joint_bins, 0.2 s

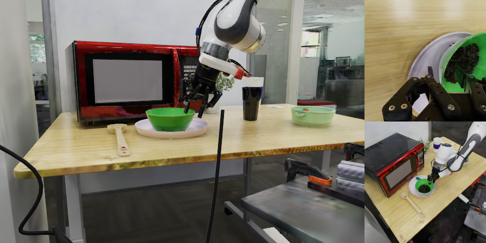R joints -34 31 43 -133 -16 166 36, 542 158 69, 11 31 -94, 34 88 33, 45. Camera -178 673 219, 82 -54 -20, -55 -84 0

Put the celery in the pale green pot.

118 120 139 128 130 118 121 133
